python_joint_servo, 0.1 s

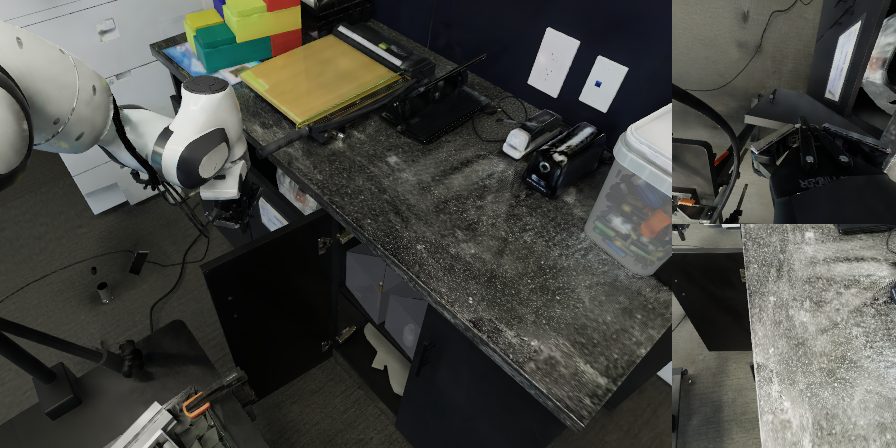R joints 57 46 -20 -100 22 143 106, 513 417 -7, 1 1 -100, 99 17 1, 0. Camera 275 -223 763, 39 52 -76, 80 -60 0
arm.servo_j([1.002, 0.804, -0.345, -1.743, 0.383, 2.492, 1.856])
arm.gripper.move(0.000)

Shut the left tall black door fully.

arm.servo_j([0.979, 0.948, -0.340, -1.605, 0.419, 2.474, 1.925])
